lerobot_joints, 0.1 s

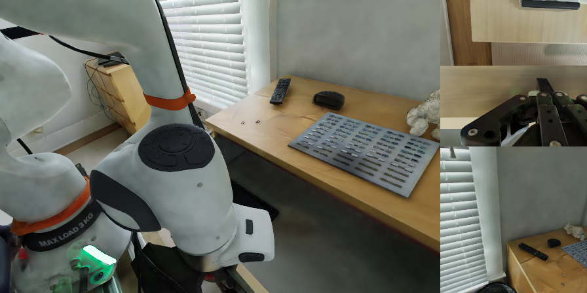R joints -56 15 5 -171 11 186 -66, 168 -236 -50, 0 1 -100, -5 100 1, 0. Camera 121 -403 407, 40 69 -60, 79 -60 -16
{"j1.pos": -56.1, "j2.pos": 14.7, "j3.pos": 5.1, "j4.pos": -170.9, "j5.pos": 11.2, "j6.pos": 185.7, "j7.pos": -66.2, "grip.pos": 0}

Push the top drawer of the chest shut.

{"j1.pos": -54.9, "j2.pos": 14.4, "j3.pos": 6.2, "j4.pos": -170.3, "j5.pos": 11.9, "j6.pos": 185.4, "j7.pos": -64.5, "grip.pos": 0}
